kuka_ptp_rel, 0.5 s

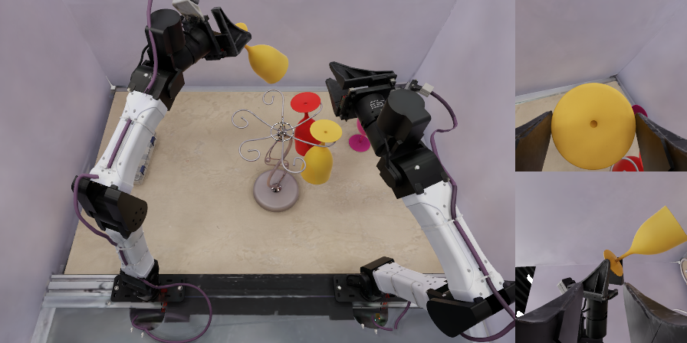R joints 24 64 79 -17 12 91, 338 -154 484, 98 21 -1, -2 0 -100, 39. L joints -20 106 120 -18 16 -28, 488 61 460, 81 -58 -6, -49 -73 47, 75. Camera -165 5 968, 49 0 -87, 0 -100 0

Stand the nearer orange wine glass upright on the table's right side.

R: GRIP(39.9)
L: PTP_REL {A1 -7.18, A2 -9.00, A3 -11.04, A4 2.42, A5 -14.77, A6 -32.58}
L: GRIP(60.4)
